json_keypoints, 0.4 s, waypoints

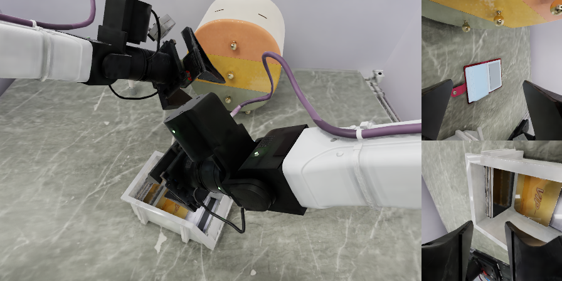R 239 56 99, 52 50 -69, -27 -68 -68, 44. L 442 -11 150, 51 -72 -47, -15 -61 77, 91. Camera -14 -20 501, 66 -1 -75, 1 -100 3
{"right": {"points": [176.2, -3.1, 182.2, 247.4, 78.0, 120.8, 230.4, 34.7, 77.1]}, "left": {"points": [380.7, 75.6, 207.0, 433.4, -44.9, 193.3, 450.1, 23.5, 107.2]}}

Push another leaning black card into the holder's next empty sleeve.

{"right": {"points": [182.7, 7.5, 161.2, 261.0, 86.1, 105.0, 243.5, 43.8, 59.0]}, "left": {"points": [381.4, 76.6, 199.6, 434.7, -43.5, 183.5, 448.7, 26.1, 97.4]}}
